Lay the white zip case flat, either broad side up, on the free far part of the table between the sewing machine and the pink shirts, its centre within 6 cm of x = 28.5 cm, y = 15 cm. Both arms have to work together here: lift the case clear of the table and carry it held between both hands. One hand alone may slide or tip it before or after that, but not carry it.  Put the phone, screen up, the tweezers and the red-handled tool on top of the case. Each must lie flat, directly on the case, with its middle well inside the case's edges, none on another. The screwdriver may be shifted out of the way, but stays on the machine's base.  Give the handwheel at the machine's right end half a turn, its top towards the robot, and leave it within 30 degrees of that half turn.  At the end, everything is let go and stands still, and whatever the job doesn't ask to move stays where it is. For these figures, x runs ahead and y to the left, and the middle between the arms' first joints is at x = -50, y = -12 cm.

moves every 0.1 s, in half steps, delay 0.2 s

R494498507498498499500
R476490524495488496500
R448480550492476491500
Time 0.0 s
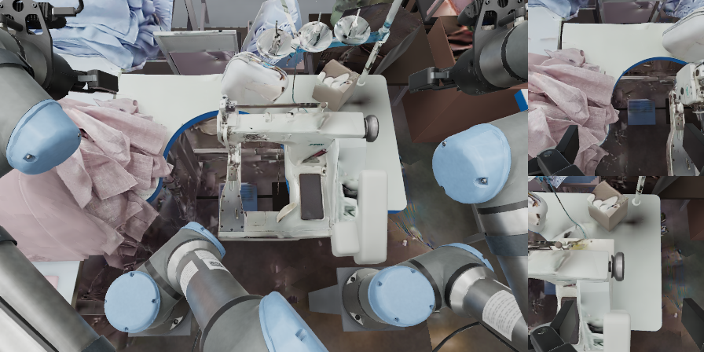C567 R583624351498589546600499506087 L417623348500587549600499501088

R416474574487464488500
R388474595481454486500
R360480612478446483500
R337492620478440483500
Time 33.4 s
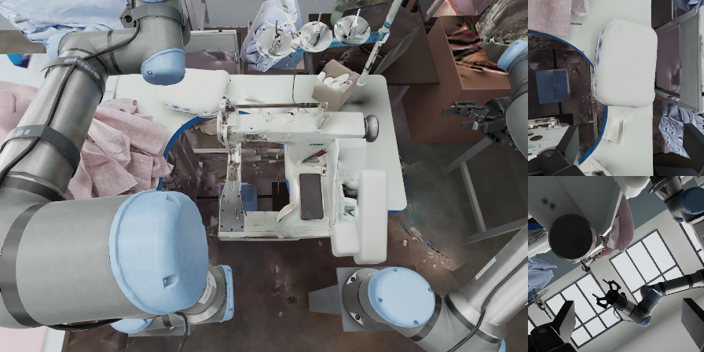C567 R631681367400504493503438421087 L446659405491592537503463593088

R524502490479510507500
R509502496493504504500
hold
hold
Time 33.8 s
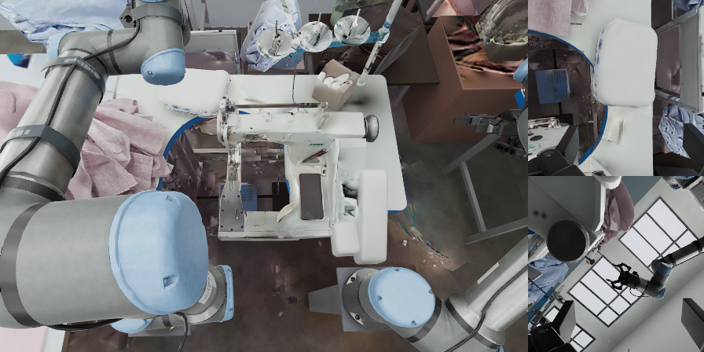C567 R635681365400500498501429429087 L446659405491592537503463593088

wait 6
R490506505496500501500
R461522520485500500500
R421546538469500499500
R382564549457500498500
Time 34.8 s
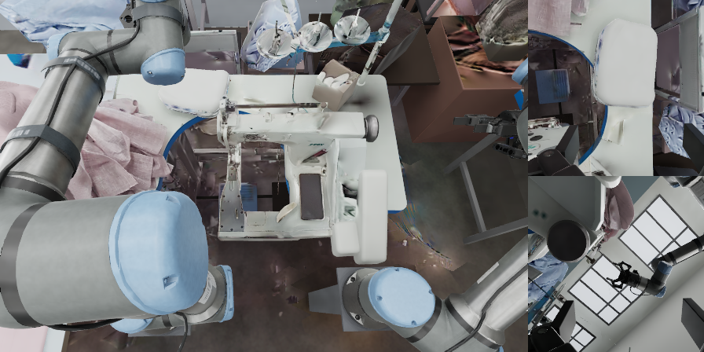C567 R633683366400500498501427431087 L446659405491592537503463593088

R357572549449500498500
R343576540446500499500
R344572528446500499500
R358562516452500499500
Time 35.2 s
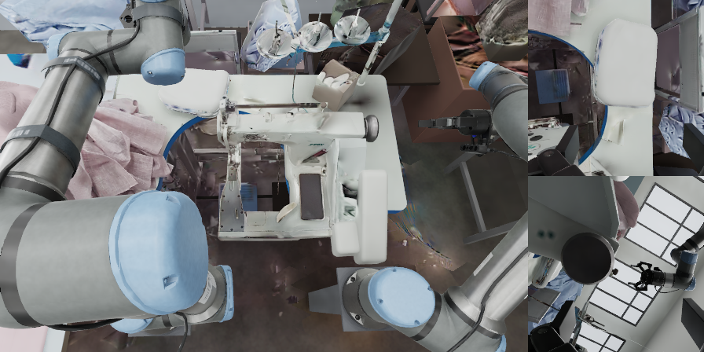C567 R609696375400500498501410457087 L446659405491592537503463593088

R386546505461500499500
R427528500475500499500
R469510499490500499500
R492500498
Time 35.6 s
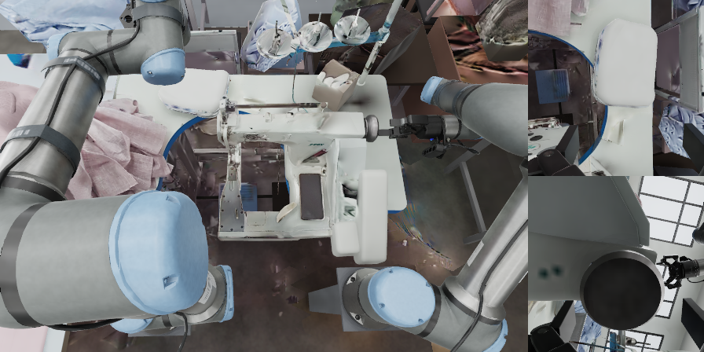C567 R587706377400500498501402482087 L446659405491592537503463593088

hold
hold
hold
hold
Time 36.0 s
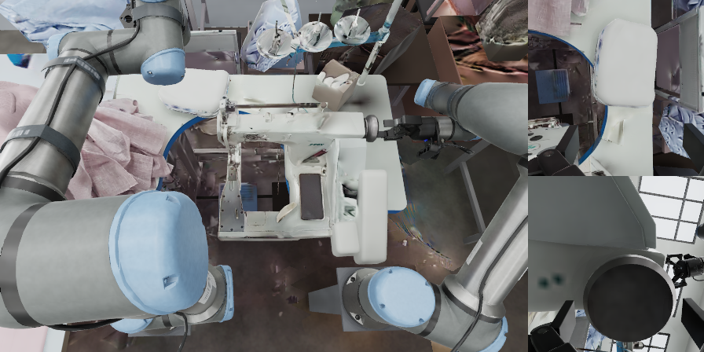C567 R586706376400500498500402483087 L446659405491592537503463593088

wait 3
R489498501
R471496500
R463496500
R475498499
R493500502
hold
hold
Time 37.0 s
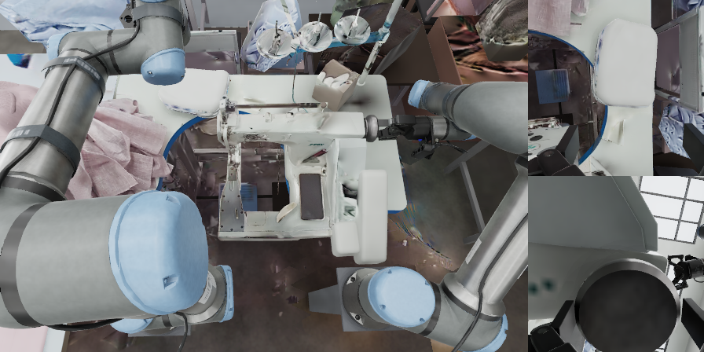C567 R581705376400500498500402482087 L446659405491592537503463593088

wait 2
R500500500498500499491 L500500500500500500460
R498502499498500499491 L500500500500500500460
R498502499500500500492 L500500500500500500460
R501502498500500500494 L500500500500500500460
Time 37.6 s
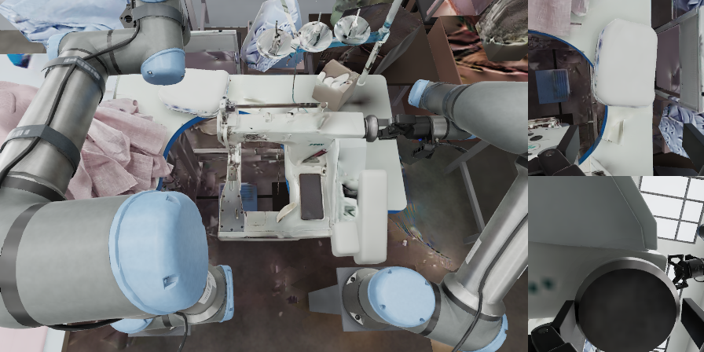C567 R581705377400500498500401483085 L446659405491592537503463593064

R501504498499500502494 L500500500500500500474
R501504498499500502494 L500500500500500500485
hold
hold
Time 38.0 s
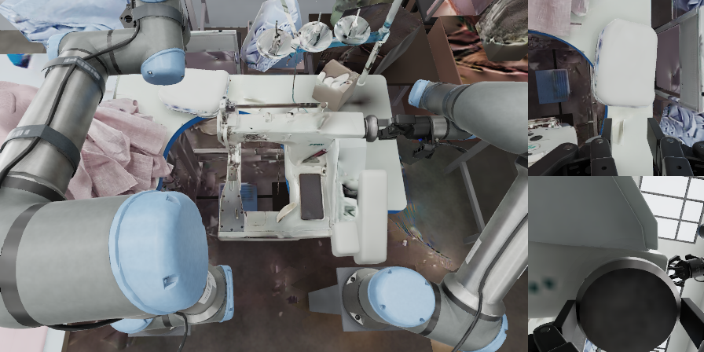C567 R581705377400500498501402483085 L446659405491592537503463593031

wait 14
R501502498
hold
R501502498540500499490
R501502498581500500490
R500502500612500501490
R500500500612500503490
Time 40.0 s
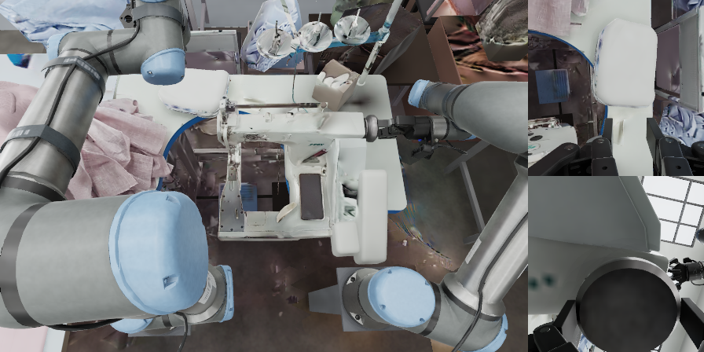C567 R581705377400500498500408461085 L446659405491592537503463593031

R500500500612500503490
R501500498612500503490
R501502498570500501490
R499500498529500500490
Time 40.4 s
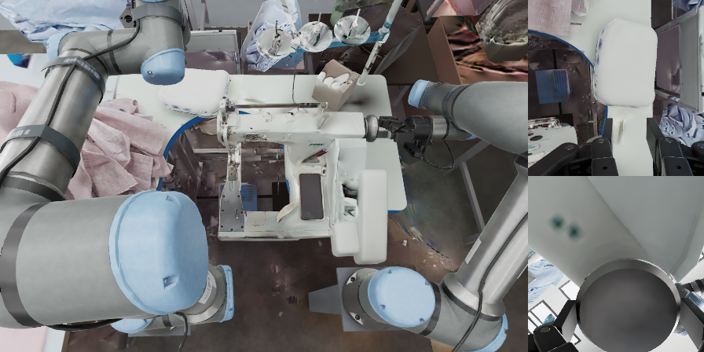C567 R581705377400500498501457410085 L446659405491592537503463593031

R499500498
R501500498
R501500498
hold
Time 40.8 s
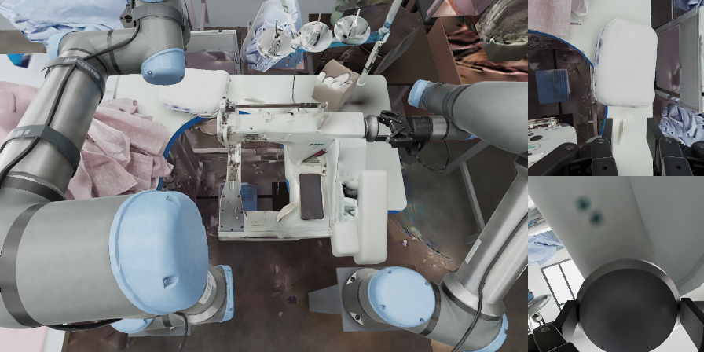C567 R581705377400500499501469405085 L446659405491592537503463593031

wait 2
R500500500546500501490
R500500500593500502490
R500500500628500503490
R501500498626500503490
R501500498627500501490
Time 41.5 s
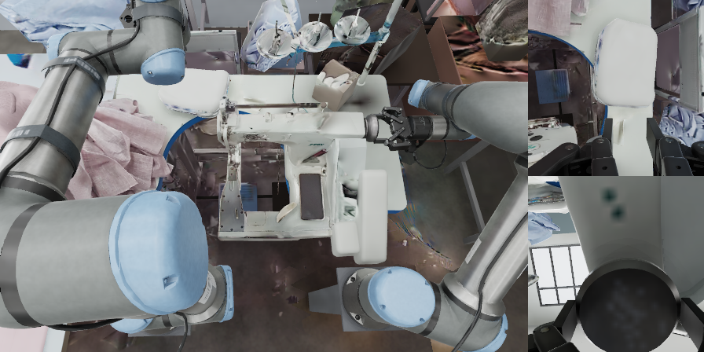C567 R581705377400500499501516401085 L446659405491592537503463593031

R501500498627500501490
R501500498629500501490
R501500498628498503490
R499500498626498503490
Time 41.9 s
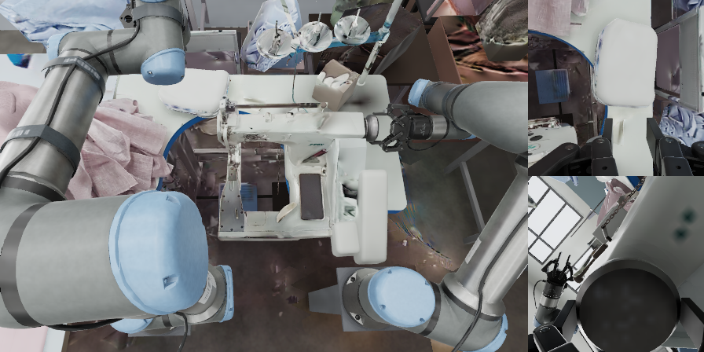C567 R581705377400500499501588453085 L446659405491592537503463593031

R501500498626500503490
R501500498581500500490
R501500498534500499490
hold
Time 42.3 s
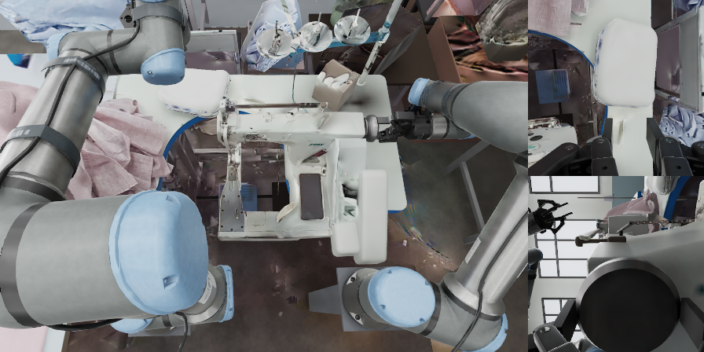C567 R581705377400500499500598517085 L446659405491592537503463593031

hold
hold
R499500498500500500514
hold
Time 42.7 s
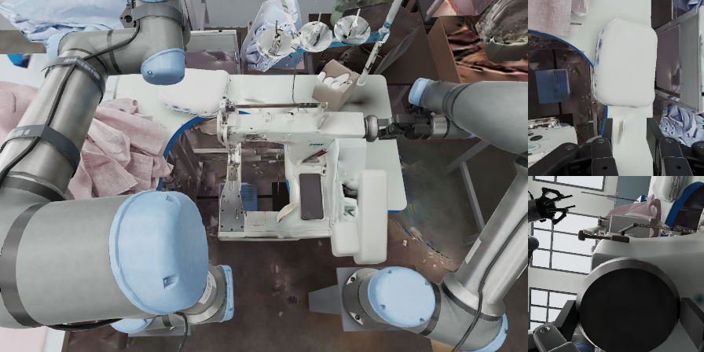C567 R581705377400500498500599517085 L446659405491592537503463593031

R511500499
R523498498
R534500499
R525500499
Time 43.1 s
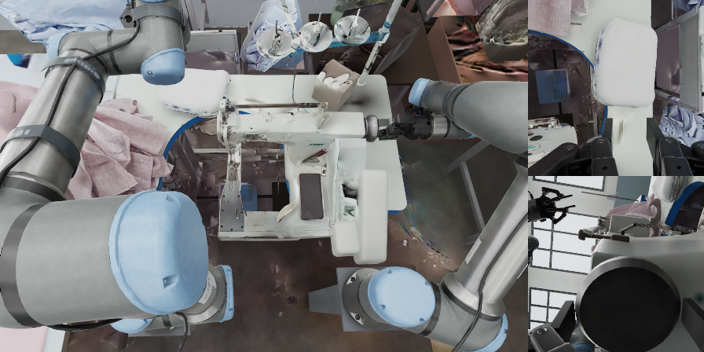C567 R583705377400500498500599517087 L446659405491592537503463593031

R549478502
R577452501
R598432501
R594428500
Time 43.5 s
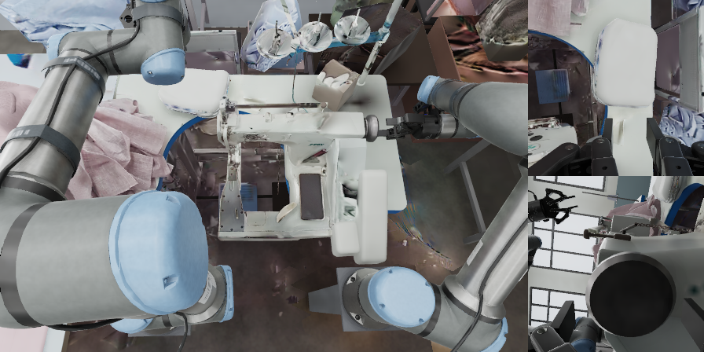C567 R594699377400500498500599517087 L446659405491592537503463593031

R558454500
R525480501
hold
hold
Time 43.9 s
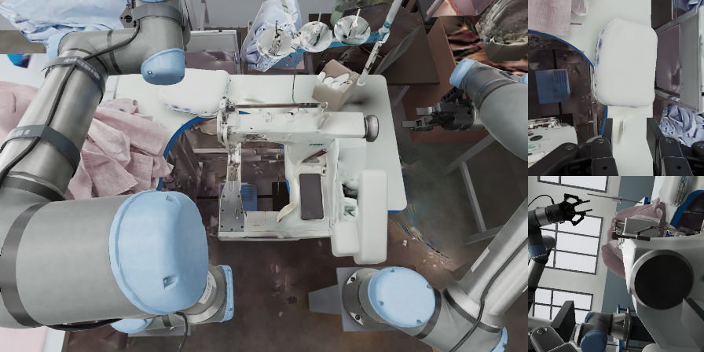C567 R604692377400500498500599517087 L446659405491592537503463593031

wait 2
L504500499502502501500
L516504496503510505500
L536512490504520514500
L555518482504532522500
L572520473506542529500
